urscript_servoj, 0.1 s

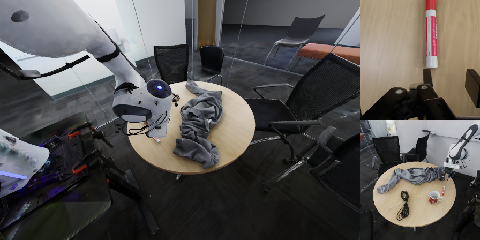R joints -48 47 24 -127 3 158 49, 457 -105 113, -3 40 -92, 99 12 2, 40. Camera 341 -501 589, 39 57 -72, 76 -64 -10
servoj([-0.8449, 0.8137, 0.4248, -2.2118, 0.0556, 2.7591, 0.8609])
rq_move(139)

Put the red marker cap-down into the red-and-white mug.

servoj([-0.8803, 0.8565, 0.4346, -2.1490, 0.0556, 2.6668, 0.8191])
rq_move(140)
